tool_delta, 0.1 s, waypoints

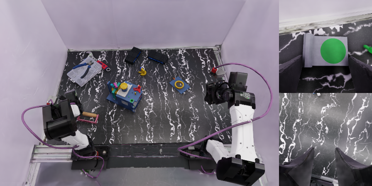R 342 756 408, -18 77 62, 96 1 26, 37. L -481 943 408, -86 49 15, 17 0 99, 78. Camera 962, -1 87 50, 100 1 0

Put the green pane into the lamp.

R500500500500500500501 L523499480500499500459
